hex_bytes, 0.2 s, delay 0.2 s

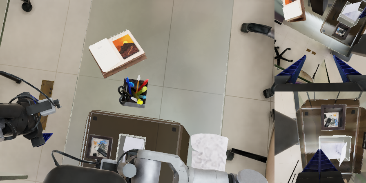R -16 1301 0, -25 97 5, 15 -1 99, 3. L -274 1214 148, 38 92 14, 34 0 -94, 99. Camera 1359, 1 98 19, 100 -1 0

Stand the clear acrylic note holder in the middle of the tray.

7F3803818800800800FFF8008008008008008000C2
